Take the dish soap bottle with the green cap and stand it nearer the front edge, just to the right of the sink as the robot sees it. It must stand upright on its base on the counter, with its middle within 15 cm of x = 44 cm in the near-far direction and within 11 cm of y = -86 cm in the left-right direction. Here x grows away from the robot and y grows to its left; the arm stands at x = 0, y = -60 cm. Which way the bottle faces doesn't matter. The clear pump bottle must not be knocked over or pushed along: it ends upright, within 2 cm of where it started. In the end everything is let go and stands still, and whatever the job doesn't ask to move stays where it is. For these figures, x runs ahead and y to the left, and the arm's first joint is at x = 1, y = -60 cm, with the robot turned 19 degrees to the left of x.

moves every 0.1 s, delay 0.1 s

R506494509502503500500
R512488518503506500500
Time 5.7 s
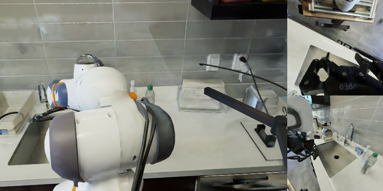C531 R446669433495599490413491451088e487570331

R523478535506510500500
R533471549507512499500
R540467559508515498500
R543467563509516498500
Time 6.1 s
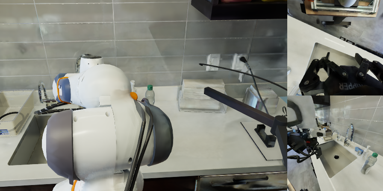C531 R453662443493600497409493459088e485569332

R544470566509518497500
R544473567509519497500
R544476568509520497500
R545477569509520497500
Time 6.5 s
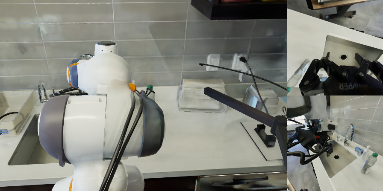C531 R467653463495599510403497477088e481566339

R546480570510520497500
R547482571510520497500
R547485571510520498500
R547487571509520498500
